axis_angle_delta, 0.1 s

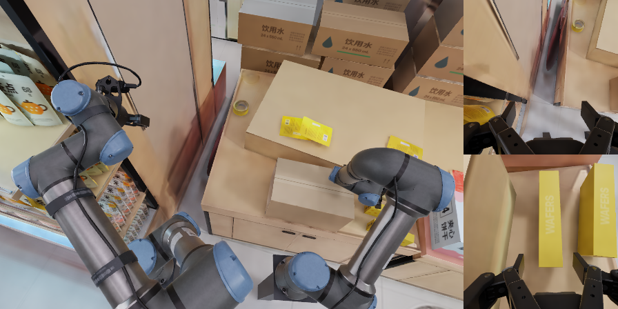R 413 -776 131, -10 -43 -90, -97 24 0, 68. L 380 331 702, 48 -3 -88, -2 -100 2, 88. Camera -129 -18 1364, 53 2 -85, 6 -100 2

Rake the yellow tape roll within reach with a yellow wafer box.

right position: -0.6 -0.2 -3.8; rotation: 0.05 0.08 -1.00 0.6; gripper: 6.8
